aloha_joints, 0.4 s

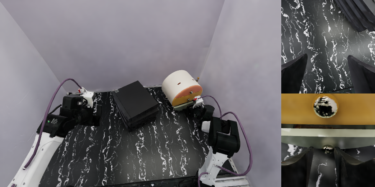R joints -22 115 50 44 -38 -10, 481 -386 55, 91 30 -28, 30 -95 -3, 39. L joints -18 80 91 -58 -3 -3, 323 206 278, 68 -16 -72, -23 -97 -1, 80. Camera -48 -33 873, 65 -2 -76, -7 -100 -3
[-0.318, 1.389, 1.587, -1.010, -0.058, -0.054, 0.90, -0.377, 2.011, 0.878, 0.764, -0.656, -0.180, 0.44]

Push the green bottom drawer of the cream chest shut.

[-0.318, 1.389, 1.587, -1.010, -0.058, -0.054, 0.90, -0.354, 2.038, 0.954, 0.743, -0.607, -0.163, 0.45]
